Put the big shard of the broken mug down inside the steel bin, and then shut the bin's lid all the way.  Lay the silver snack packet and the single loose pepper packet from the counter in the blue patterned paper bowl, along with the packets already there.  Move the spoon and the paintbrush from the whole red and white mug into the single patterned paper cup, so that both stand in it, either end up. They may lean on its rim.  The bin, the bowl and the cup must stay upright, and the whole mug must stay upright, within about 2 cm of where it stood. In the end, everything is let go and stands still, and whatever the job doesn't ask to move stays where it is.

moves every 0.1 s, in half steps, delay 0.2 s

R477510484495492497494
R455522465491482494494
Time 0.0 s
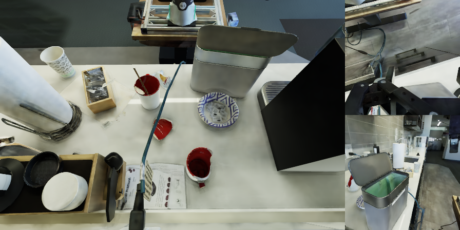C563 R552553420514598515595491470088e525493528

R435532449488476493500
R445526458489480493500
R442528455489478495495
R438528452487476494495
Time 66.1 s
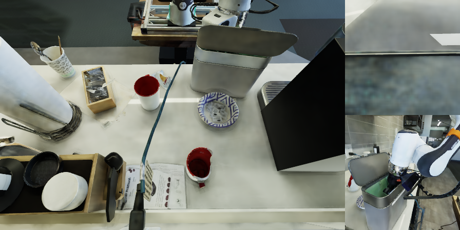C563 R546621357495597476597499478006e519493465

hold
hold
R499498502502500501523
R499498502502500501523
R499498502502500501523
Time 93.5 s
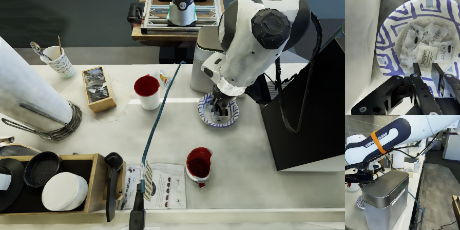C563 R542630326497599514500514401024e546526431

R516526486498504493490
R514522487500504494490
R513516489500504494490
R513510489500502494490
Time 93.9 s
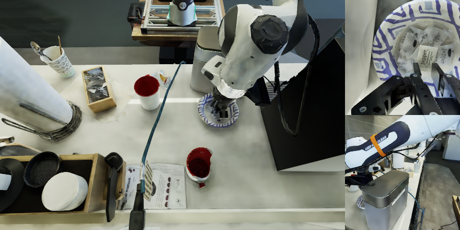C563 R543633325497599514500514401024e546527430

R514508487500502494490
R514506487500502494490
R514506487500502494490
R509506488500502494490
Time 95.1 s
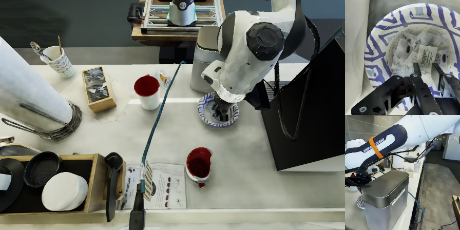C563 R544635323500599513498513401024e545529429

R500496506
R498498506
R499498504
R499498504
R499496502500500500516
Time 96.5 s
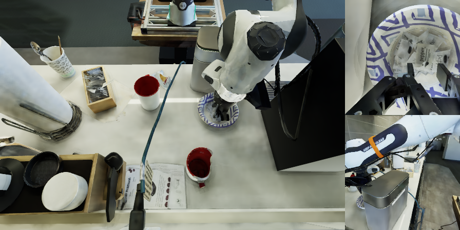C563 R545634324500599514499514401040e545529429

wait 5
R487456501
R475410500498502499500
R446382508495510495500
R421372518492516492500
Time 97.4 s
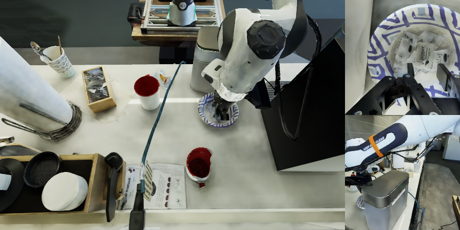C563 R543631324501599514498514401040e544526430

R400384533493522488507
R388400547492526483507
R402424557492526483509
R422444560490526483500
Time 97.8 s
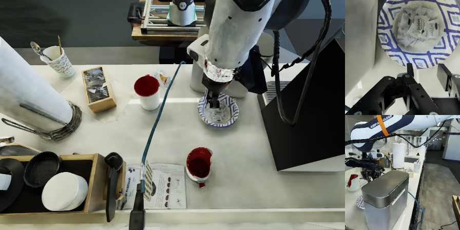C563 R529612325506599509489510401047e538516436

R438456560490524483500
R466474541489518487500
R469484546487518488500
R465490553484520490500
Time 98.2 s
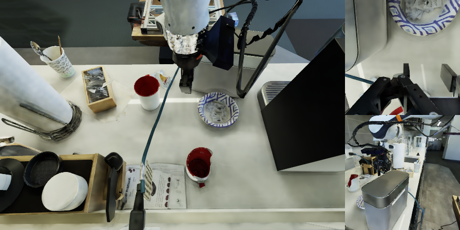C563 R516603334514599506477509403050e531506444

R458492565484524490500
R469490554486520490500
R475492562484520490509
R478496567484522491509
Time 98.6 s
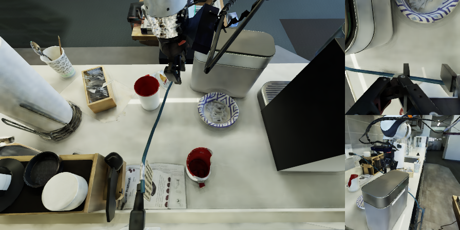C563 R509602342519598500469506405050e527499453

R475502576482524491507
R483500562486520492500
R482500566486522492500
R479498569484524491500
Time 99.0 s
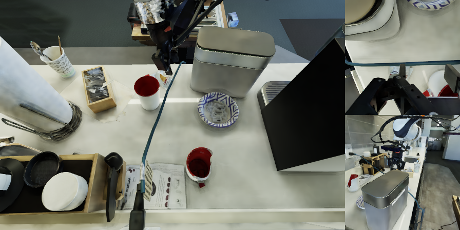C563 R504603352523597493461502408060e522494463

R473502578482526491500
R479498563485522494500
R475502564486522492509
R468506564484524490509
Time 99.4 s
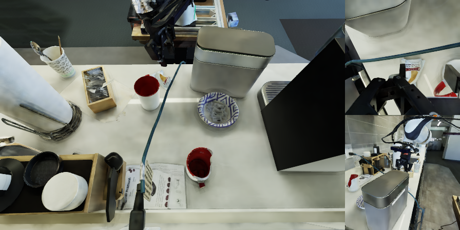C563 R500605363527595485453499412060e516490474

R459512570482528489507
R465508553486524492500
R467524537485522488500
R468542520483522485500
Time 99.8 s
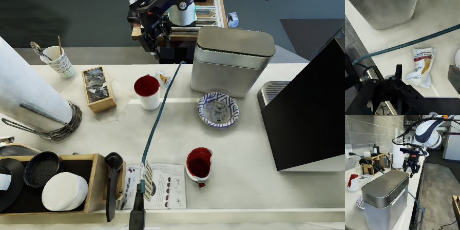C563 R496608374530593478444499417069e511488484

R460558512483524485500
R460552504489520493500
R461552492494516498506
R464550478496512501506
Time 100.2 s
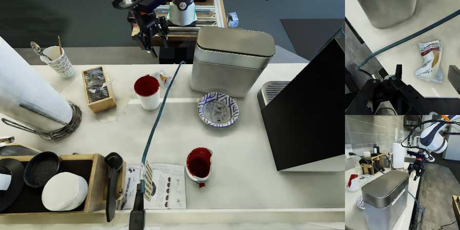C563 R494614379538587468436500423069e509488485

R466548474495512503505
R464546474497510503500
R462538471498508506500
R464530472499506504500
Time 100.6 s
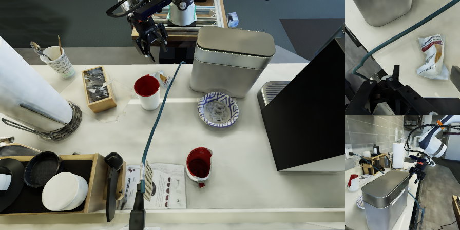C563 R493621379540584464432501427075e511489479

R468524473
R469522475499504502500
R469520477
R469520477499506502500
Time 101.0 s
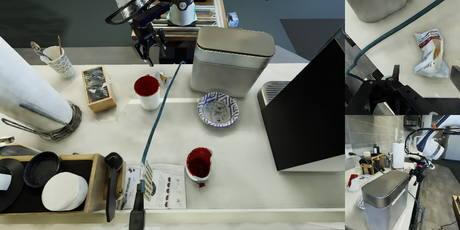C563 R491625378540584462430501428075e514490473

R468516479
R470510482
R472506482
R474502483
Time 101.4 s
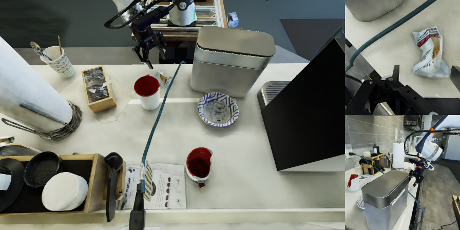C563 R491627377540584462429501429075e515491470

R476500483
R476500483
R481500487
R486502490
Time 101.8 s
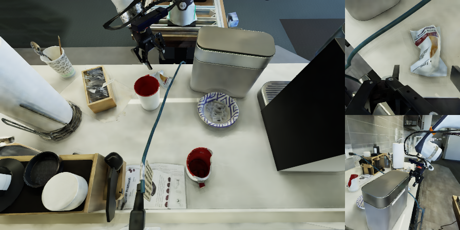C563 R489627376539584461429501430075e516491468

R495504495
hold
hold
hold
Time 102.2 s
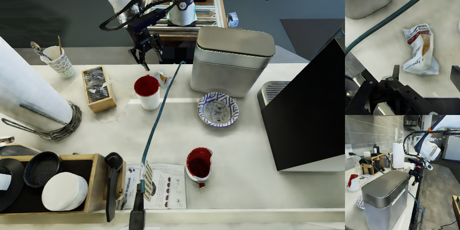C563 R487628375538584461428500430075e516492467

R504498501
R502496501
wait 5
R510514494
R516526488
R518538486
